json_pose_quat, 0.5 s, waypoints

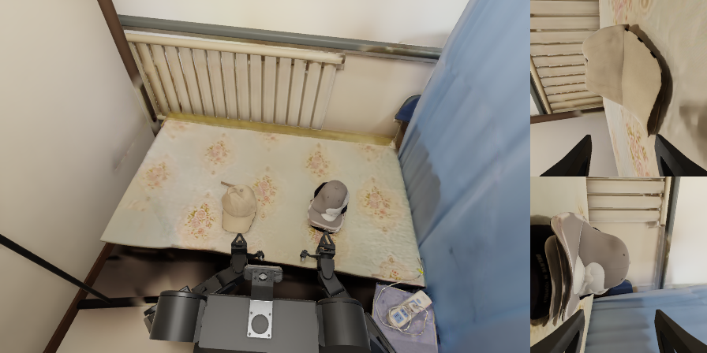R 413 -260 121, 100 -4 7, -7 1 100, 55. L 398 115 76, 97 10 -23, -23 -2 -97, 49. Camera -118 -3 1204, 62 2 -79, 5 -100 2
{"right": {"position": [0.413, -0.260, 0.121], "rotation": [0.529, 0.491, 0.474, 0.504], "gripper": 0.055}, "left": {"position": [0.398, 0.115, 0.076], "rotation": [0.460, -0.582, 0.528, -0.414], "gripper": 0.049}}

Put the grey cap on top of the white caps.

{"done": true}
